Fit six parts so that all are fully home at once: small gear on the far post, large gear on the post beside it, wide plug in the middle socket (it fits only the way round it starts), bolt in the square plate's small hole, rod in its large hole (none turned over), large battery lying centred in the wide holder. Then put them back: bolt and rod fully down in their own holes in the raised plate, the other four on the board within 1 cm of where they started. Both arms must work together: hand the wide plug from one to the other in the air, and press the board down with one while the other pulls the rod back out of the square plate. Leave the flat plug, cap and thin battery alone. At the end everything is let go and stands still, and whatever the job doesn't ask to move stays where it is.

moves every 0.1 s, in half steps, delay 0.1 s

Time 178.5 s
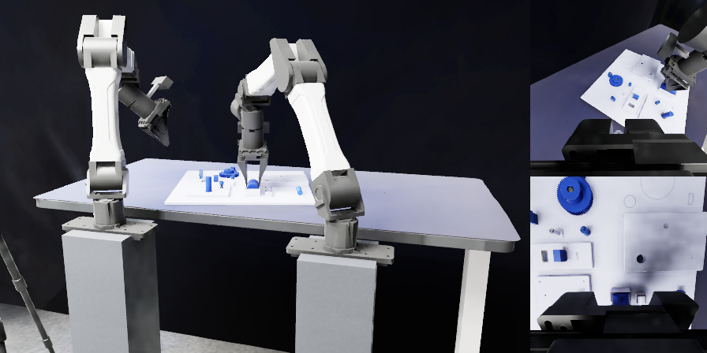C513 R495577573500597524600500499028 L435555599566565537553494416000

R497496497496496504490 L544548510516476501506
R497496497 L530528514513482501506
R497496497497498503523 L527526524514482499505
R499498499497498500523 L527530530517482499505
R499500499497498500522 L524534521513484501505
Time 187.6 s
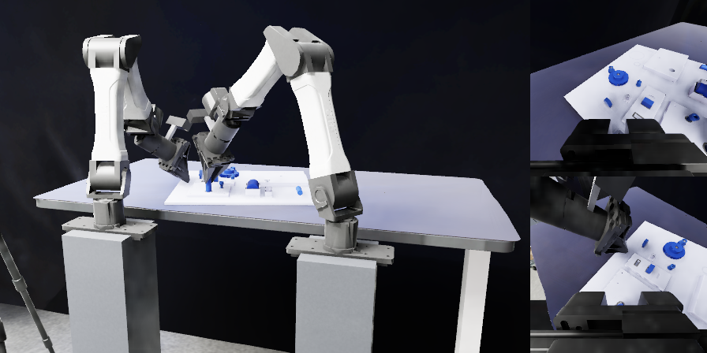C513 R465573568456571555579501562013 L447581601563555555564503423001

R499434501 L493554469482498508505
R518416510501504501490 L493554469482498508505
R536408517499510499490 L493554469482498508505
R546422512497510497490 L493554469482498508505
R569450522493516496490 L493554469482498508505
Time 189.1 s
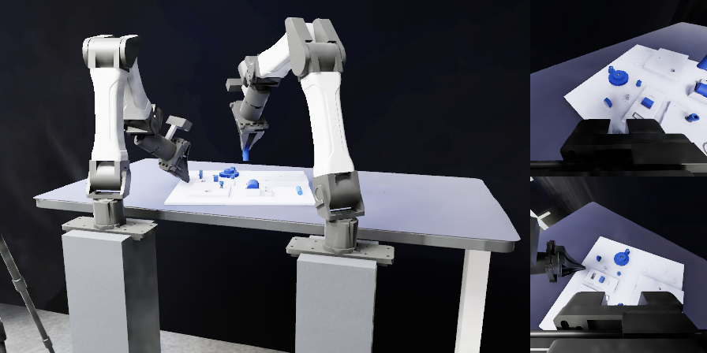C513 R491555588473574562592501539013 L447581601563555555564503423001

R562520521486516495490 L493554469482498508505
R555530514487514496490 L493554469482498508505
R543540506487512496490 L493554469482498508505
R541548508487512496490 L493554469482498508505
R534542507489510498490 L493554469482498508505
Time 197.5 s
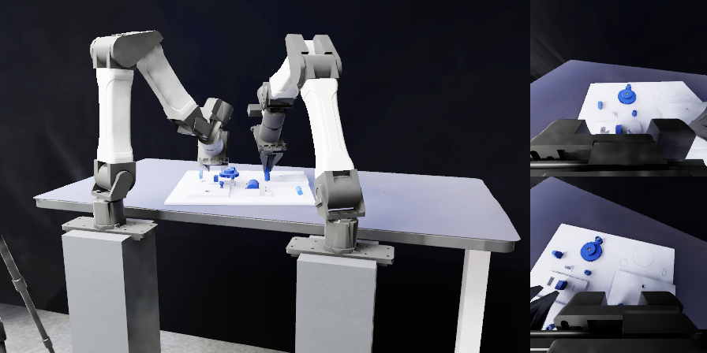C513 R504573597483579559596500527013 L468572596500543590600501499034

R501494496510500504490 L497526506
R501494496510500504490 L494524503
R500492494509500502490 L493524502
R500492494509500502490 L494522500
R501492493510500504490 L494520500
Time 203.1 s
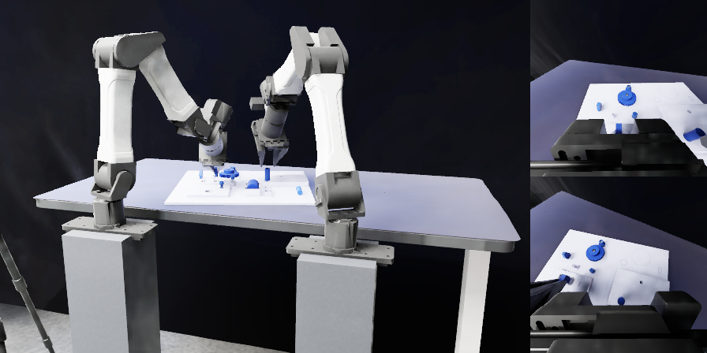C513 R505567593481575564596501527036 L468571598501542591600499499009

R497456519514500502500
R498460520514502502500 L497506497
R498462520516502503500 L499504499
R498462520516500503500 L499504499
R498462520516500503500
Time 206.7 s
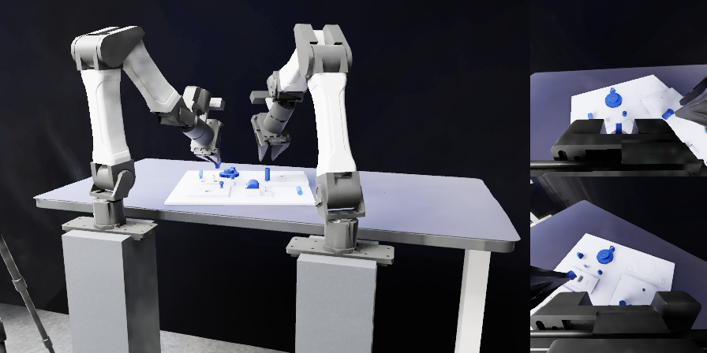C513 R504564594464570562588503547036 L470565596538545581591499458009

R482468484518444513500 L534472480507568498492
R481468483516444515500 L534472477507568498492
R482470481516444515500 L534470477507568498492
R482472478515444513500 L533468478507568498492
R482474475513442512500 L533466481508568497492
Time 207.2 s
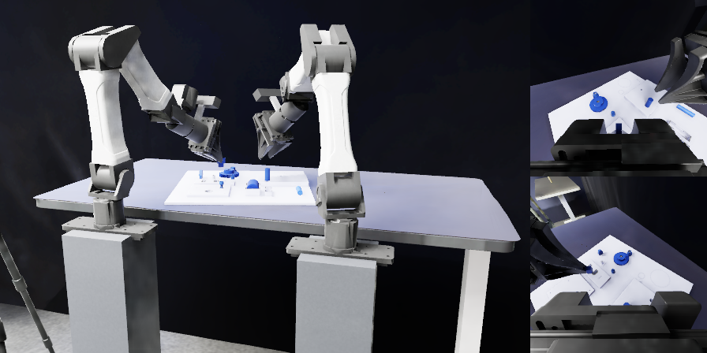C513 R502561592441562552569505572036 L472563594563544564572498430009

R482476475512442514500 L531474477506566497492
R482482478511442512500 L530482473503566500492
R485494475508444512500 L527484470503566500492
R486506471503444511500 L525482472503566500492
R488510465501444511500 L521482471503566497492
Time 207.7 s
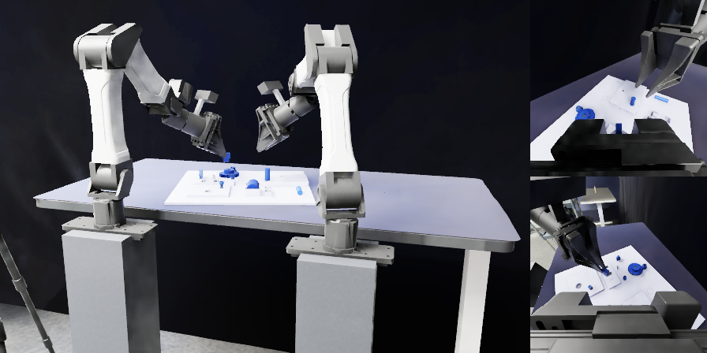C513 R500556590424554535542500591036 L476560593581543539544499410009

R487506467502446513500 L520484469501566499492
R488504465502448513500 L517484467500564497492
R474502466501456511500 L515486465500558497492
R463504469499466510500 L511486464501552496492
R463506472496476507500 L507488466500540494492
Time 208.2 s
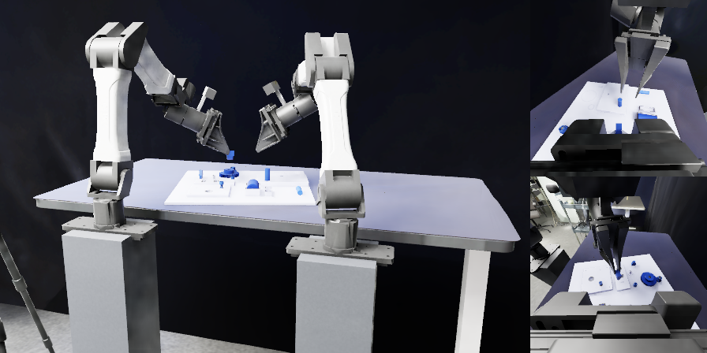C513 R498555589415550515515497599036 L479558591589544511513499401009

R465506479495484506500 L504490471500530494492
R462506485495490506500 L504488477500522494492
R466506490495494506500 L505486486501518496492
R468506493496496504500 L505482491503514494492
R473506497496498504500 L505482494504512493492
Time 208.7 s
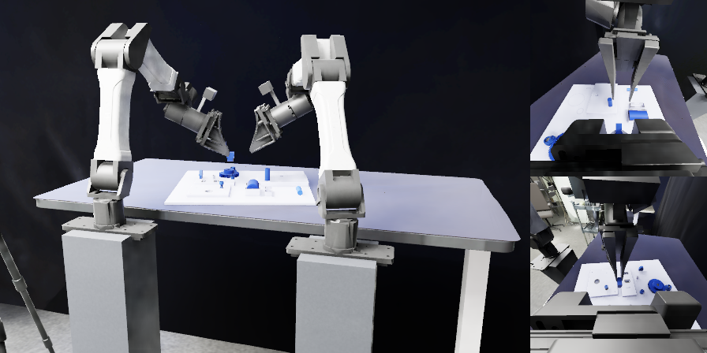C513 R493555586413549509509498600036 L479558588590544499500498400009

R473506500496500504500 L505482494504514493492
R473508500496500504500 L506482497503514494492
R477508501 L506482500503514494492
R484510499 L504482498504510493492
R490512499 L504484496502508491492
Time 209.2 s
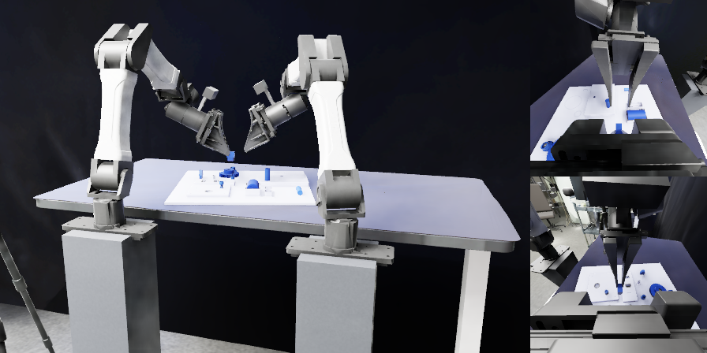C513 R489554586413548508508497600036 L479558587589545495495498400009

R493512499 L504484496501506493492
R494512497 L504484498501504493492
R494512497 L504486501503504494492
R493512496 L503490503
R494512495 L503494503
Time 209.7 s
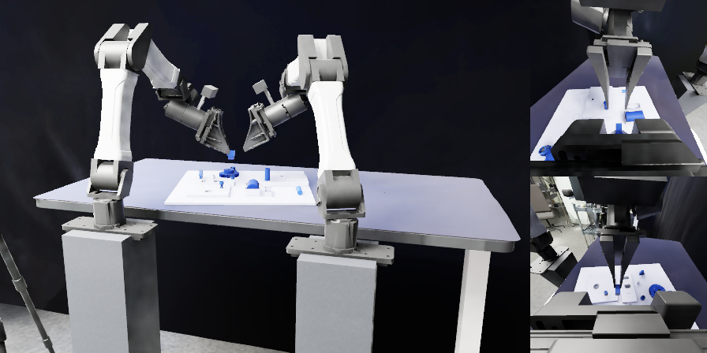C513 R489554587413548509509497600036 L479556587590542493492499400009

R495510493
R498506496
hold
hold
hold
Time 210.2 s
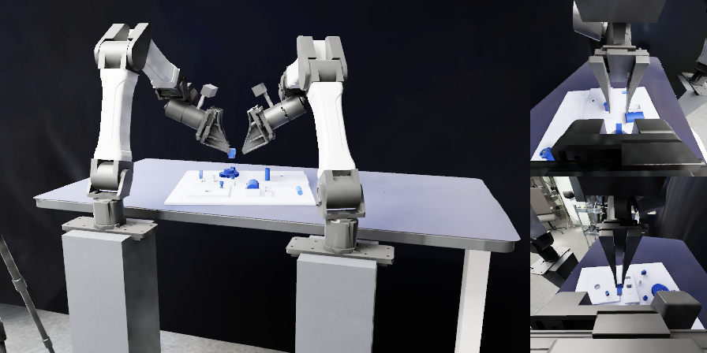C513 R488556586412548507508500600036 L479556587591541492492499400009

hold
R493500499
R486502501499500501500
R477502501
R473500500
R480502501497500500500
R485502502
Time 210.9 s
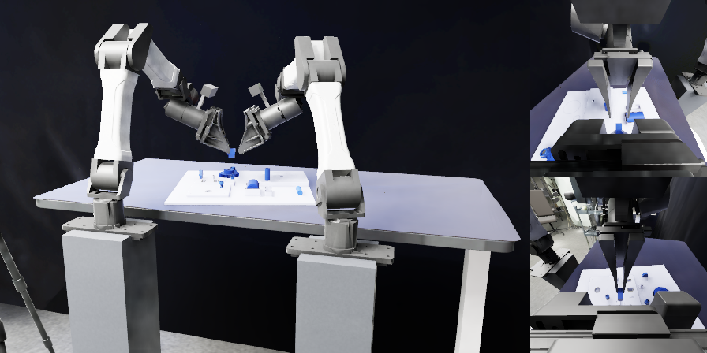C513 R485556586412547506507500600036 L480556587591541492492499400009

R488502505
R486498506
R485494508
R485492508
R488494511
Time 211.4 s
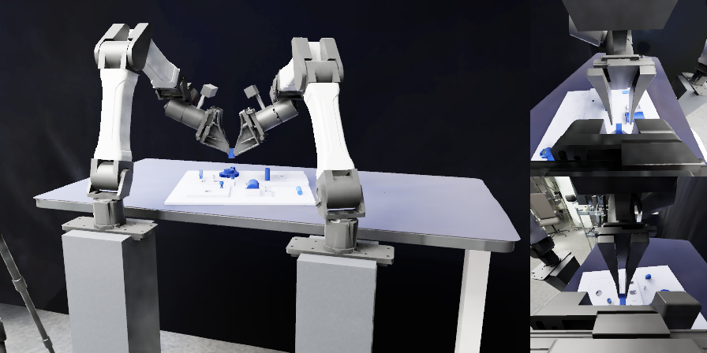C513 R482557585412546505507503600036 L480556587591541492492499400009

R493494510
R498496511
R501496511
R502496510
R502496510
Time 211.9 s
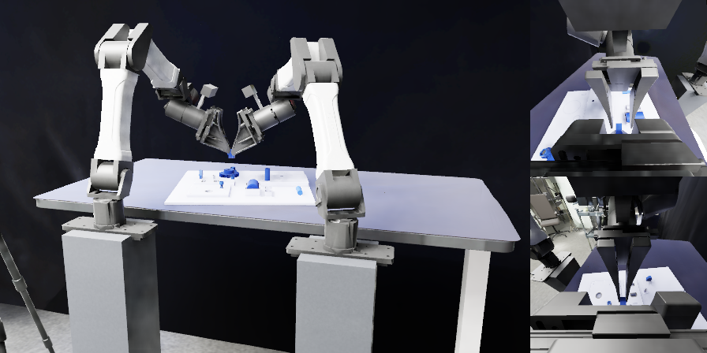C513 R481557585411546505507503600036 L480556587591541492492499400009

R502494510
R502494510
R500494508
R502496507
hold
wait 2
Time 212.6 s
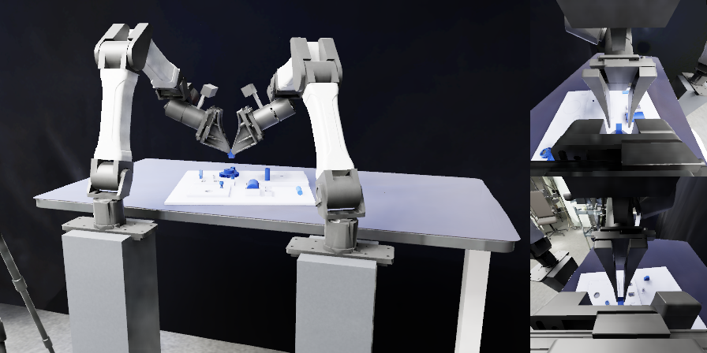C513 R481557586412547507508502600036 L480556587591541492492499400009

hold
R499500499500500500473
R499500499500500500473
R499500499500500500486
hold
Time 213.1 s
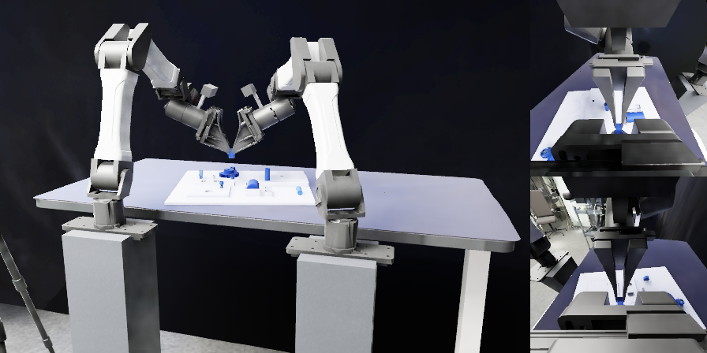C513 R481556587412547507508501600010 L480556587591541493492499400009

hold
hold
R499498499499500501490
R499500499499500501490
R499500499499500501491
hold
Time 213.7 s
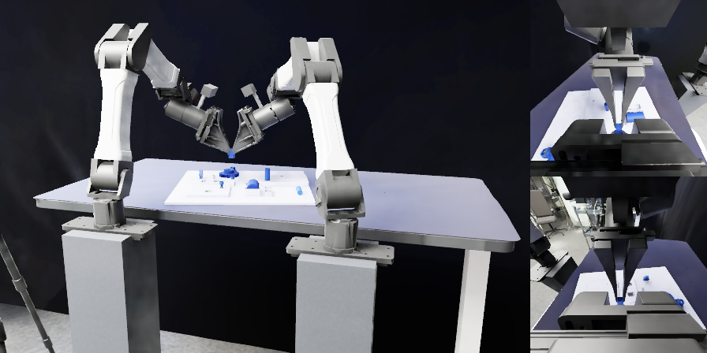C513 R481556587412547507509501600009 L480556587591541493492499400009

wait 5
L499500499500500500526
L499500499500500500526
L499500499500500500524
hold
R503502497
R503502497
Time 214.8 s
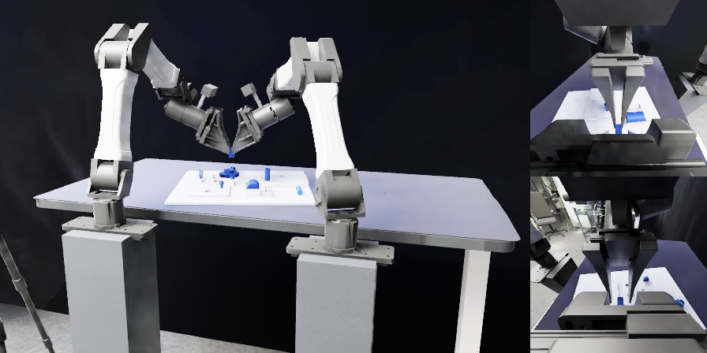C513 R481556587412547507509502600009 L479556587591542493492499400035

R503502497
R504502498
R503502497 L486496501
L473492500
R515502498 L451486504
R527500500 L437480505499498501500
R537498501501502499491 L427478507497492503540
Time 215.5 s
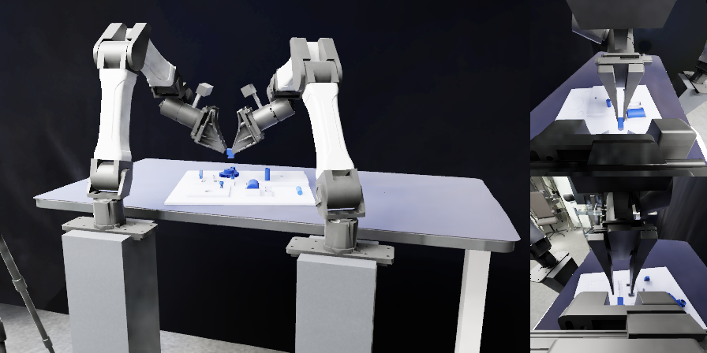C513 R481557586412547506508502600009 L473554590590543496495501400035

R547496505500506497491 L422480505493488505540
R546496506501508499491 L438484500492488506527
R543492512501516499491 L437480508493482510506
R541490518501524499491 L431480513494476513500
R532476524506526500491 L437480513495478512500
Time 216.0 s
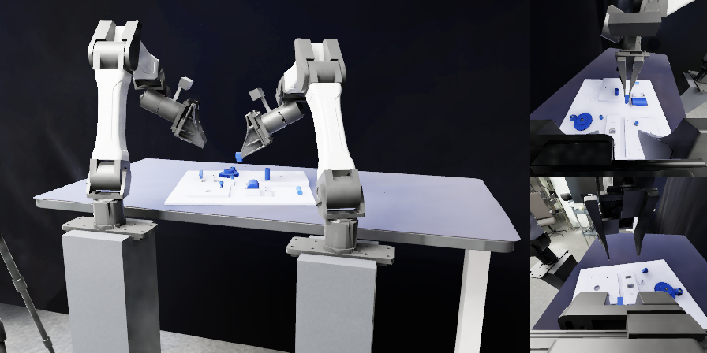C513 R488561586413548508513507599009 L459552593588547504506497400075

R536460541511534499491 L429472519496472513500
R541450553517540499491 L427464521497470516500
R541452553515538498491 L437464516498472514500
R545456557515542498491 L433464520497470516500
R548460560513546498491 L427466521495468514500
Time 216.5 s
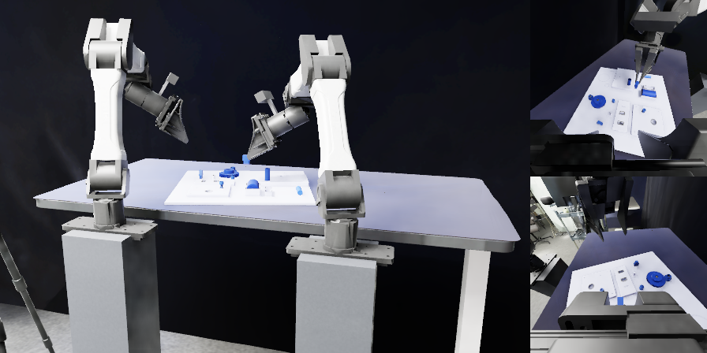C513 R493561590415548523530507595009 L445549598582554518524497403075

R544462550511542497491 L439472517495472514500
R548460554513546498491 L436474517494472513500
R553456558513552498491 L437474513494472513500
R560456562513558498491 L440474513495474512500
R564454566513562498491 L444480511493476510500
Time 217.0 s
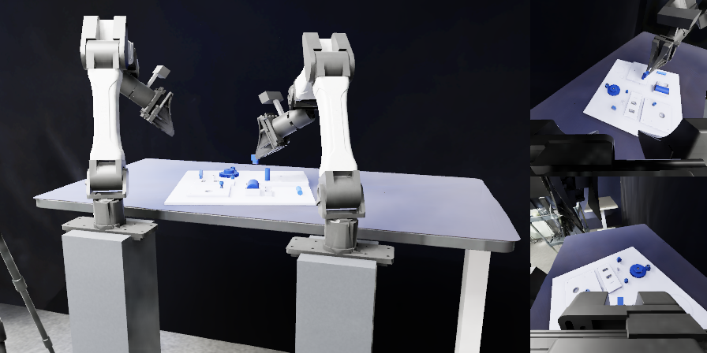C513 R499562595424550542552506585009 L432545604573561532541499409075

R567452569514562499491 L459486506493480507500
R567452566513564501491 L473490503493486505500
R568450564513564501491 L486496498494490503500
R570450563513564501491 L493498496494494500500
R571450561513564501491 L496498496494496500500
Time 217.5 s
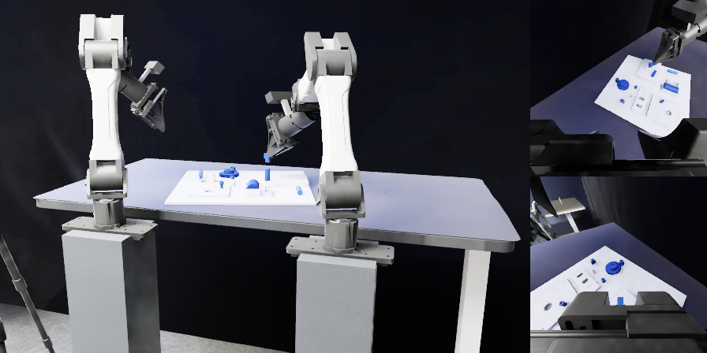C513 R508562604443551564576504565009 L427543605567564536548500412075

R572450560513564501491 L498498496
R574452558513564501491 L497498497
R575454557513564501491
R574456558513564501491
R574458561511564502491
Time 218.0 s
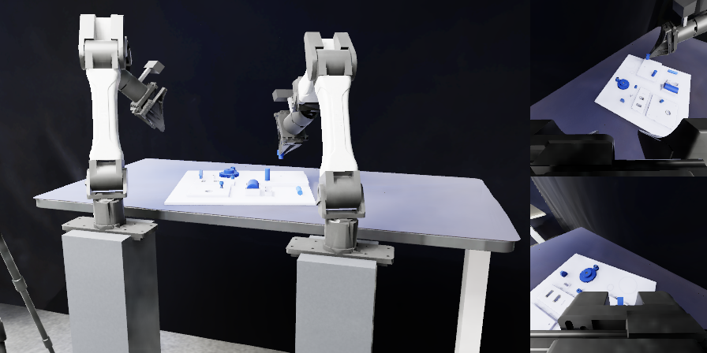C513 R517561611468552579593502537009 L427543605567565536549499413075

R568464562511562502491
R564476560510558501491
R552506544507546501491
R541530535507534501491
R530522524507524501491
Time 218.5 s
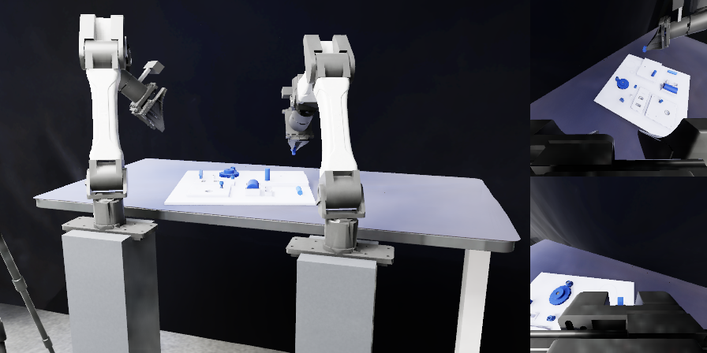C513 R526561619491550586599501510009 L427543605567565536549497413075

R521526519507516501491
R515528513507512501491
R512524514507510501491
R511528512504508501491
R511522512504508501491
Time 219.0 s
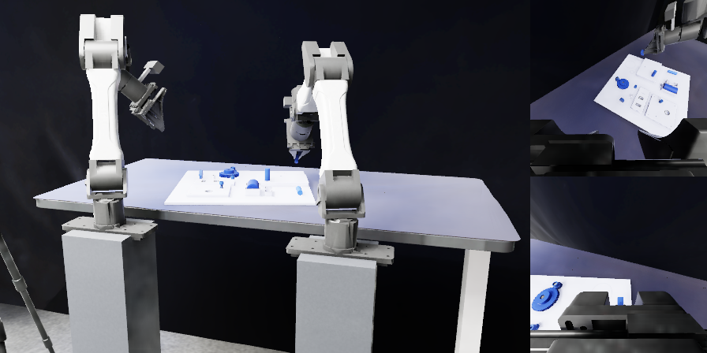C513 R527568620494549587600500507009 L427543605567565536549497413075

R511518512506508503491
R511514512506508503491
R512514511504508501491
R512516511504508501491
R512516508504506501491
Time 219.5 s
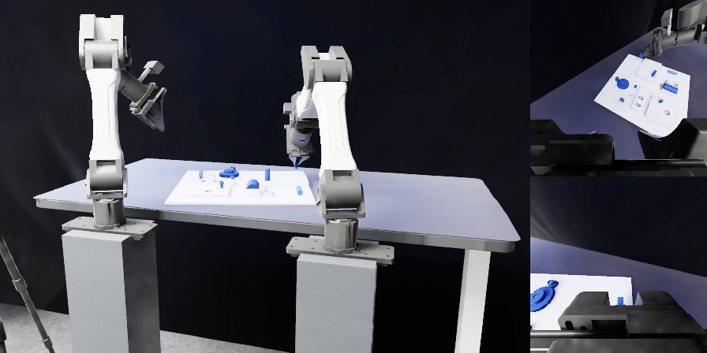C513 R527572620494549587600501506009 L427543605567565536549497413075

R512514508504508501491
R512510508504508501491
R512502508504506501491
R512498508504506501491
R512498508504506501491
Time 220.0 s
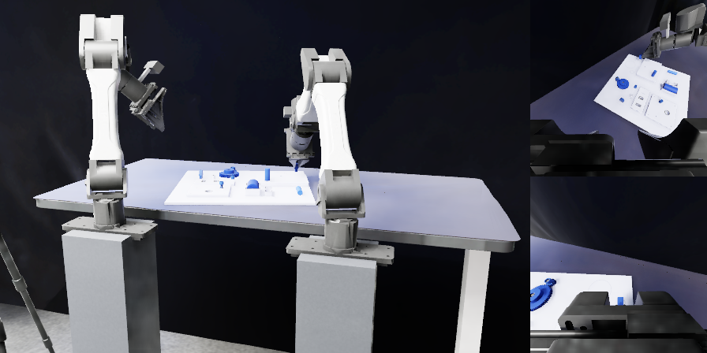C513 R527574620494549587600501506009 L427543605567565536549497413075

R512498508504508501491
R513500506503506500491
R510502504
R509502502
R507500501
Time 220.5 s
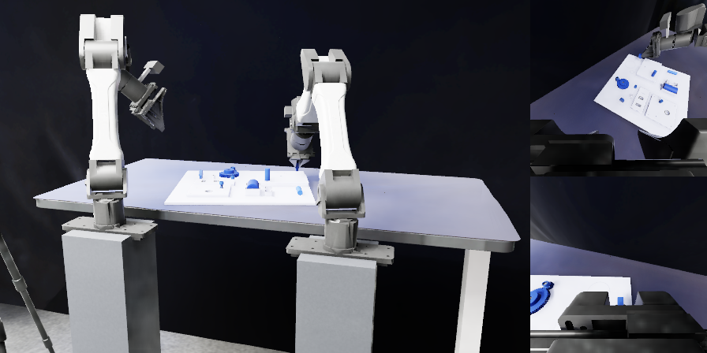C513 R528574621496547588600501504009 L427543605567565536549497413075

hold
hold
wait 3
R497506500
R497512500
R497514500
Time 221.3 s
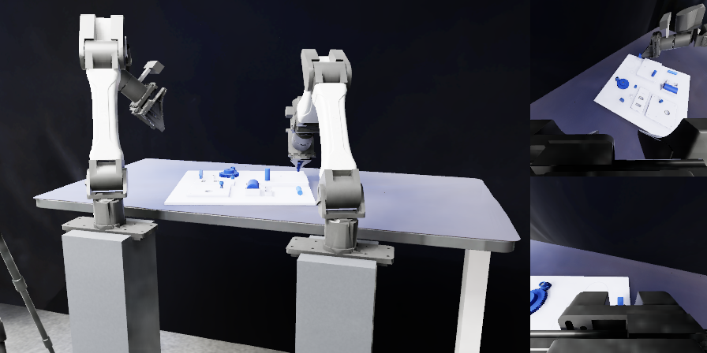C513 R529574622497547588600501503009 L427543605567565536549497413075

R497520500
R497522497
R497518497
R497516497
R497514497
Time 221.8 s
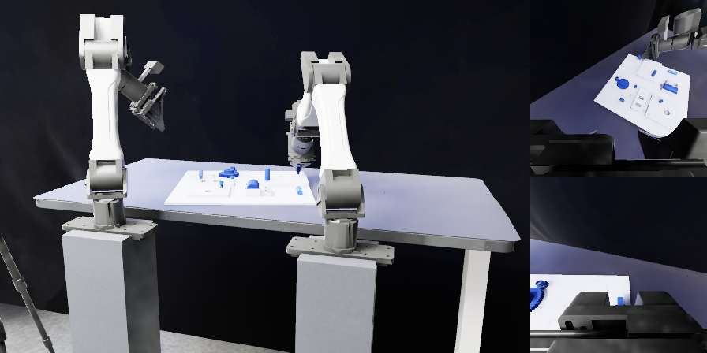C513 R529576622497547588600501503009 L427543605567565536549497413075

R497510497
R497510497
R497508497
R497506497
R497506497
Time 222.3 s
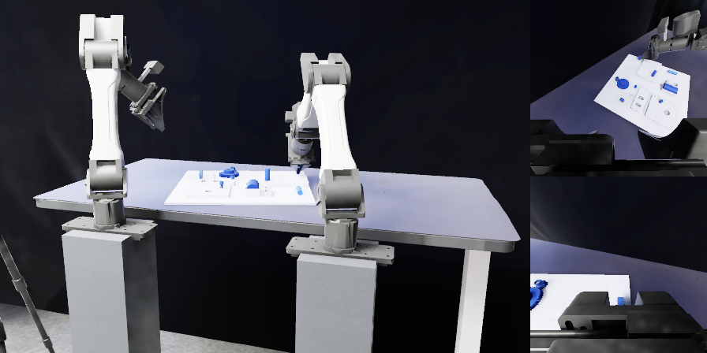C513 R529577622497547588600501503009 L427543605567565536549498413075

R497506497
R497506497
R497504497
R497504497
R497502500
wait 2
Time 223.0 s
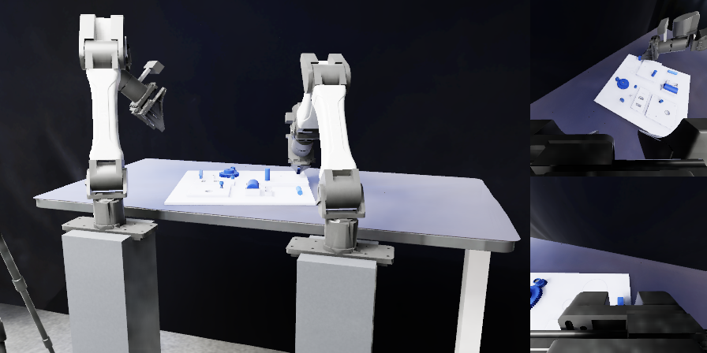C513 R529578621497547588600501503009 L427543605567565536549498413075

hold
R499498501500502500525
R499498501500502500525
R501498501500502500523
hold
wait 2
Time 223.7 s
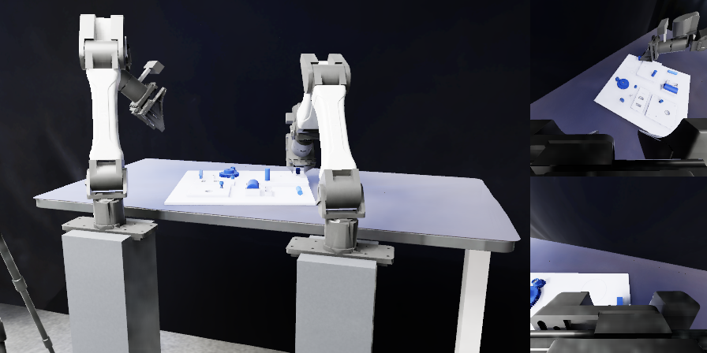C513 R529578621498547588600501502034 L427543605567565536549498413075

hold
R500482500
R499466499
R483436501500496500500
R469404504501492501500
R443402513504488501500
R417410514507482501500
R400432512506480500500
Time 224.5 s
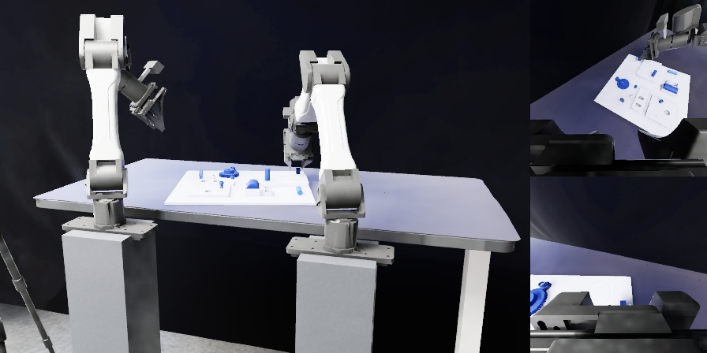C513 R524572623495549587600501506034 L427543605567565536549498413075

R424456504503484500500
R429470504500484500500
R430484506497484500500
R420492511496482499500
R437500508496486499500
